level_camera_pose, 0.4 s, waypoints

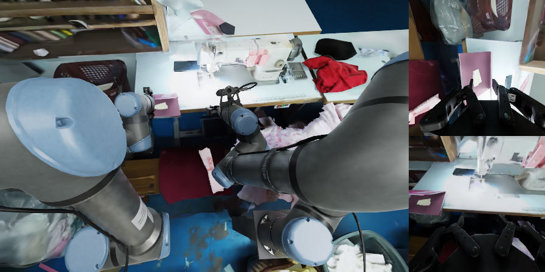R 88 690 453, -15 72 67, 98 0 21, 87. L -229 716 476, -2 83 56, -4 -56 83, 50. Camera 810, 2 92 40, 100 -2 0
R522673363485572567598500521087 L443679369498583556496444583050

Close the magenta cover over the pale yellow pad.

L445684366498575566497433575050
